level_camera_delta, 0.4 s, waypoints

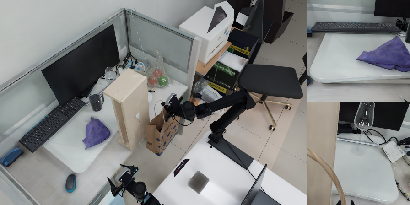R 64 1022 780, -80 19 57, 56 -13 82, 3. L -180 1134 427, -77 6 64, 64 -3 77, 88. Camera 1330, 1 79 61, 100 -1 0

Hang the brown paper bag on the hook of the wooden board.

R466533455498500502497 L500500500
